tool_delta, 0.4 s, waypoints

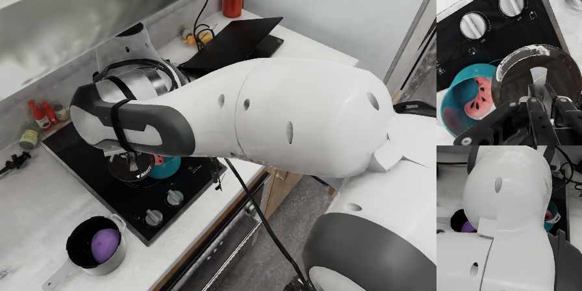R -206 627 438, -16 99 -4, -93 -16 -34, 12. Camera 767, 0 80 60, 100 0 0

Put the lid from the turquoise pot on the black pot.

R616589519515502503488
